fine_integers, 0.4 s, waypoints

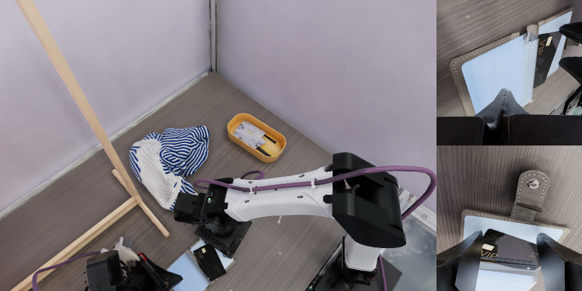R 269 -118 20, 0 -11 -99, -98 -19 2, 53. L 286 7 31, 7 -67 -74, -7 -75 66, 0. Camera 148 6 759, 38 -39 -84, -71 -70 0
26940,-11782,2015,23588,-19456,1063,5283,28636,732,3099,24099,-491,1204,0

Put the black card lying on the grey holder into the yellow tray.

28420,-10121,3460,28543,-11665,1121,5732,28374,1253,2427,24445,-369,1140,40
